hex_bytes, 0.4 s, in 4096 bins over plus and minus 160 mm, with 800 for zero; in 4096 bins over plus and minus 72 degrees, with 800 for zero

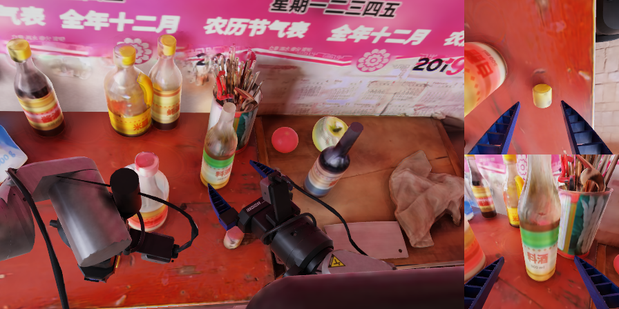R 120 742 423, -57 22 79, 81 0 59, 101. L -100 766 265, 1 99 14, -6 14 -99, 57. Camera 825, 13 83 54, 99 -16 0

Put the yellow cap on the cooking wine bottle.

8008008008008008000187FD80B88A8008008008CA
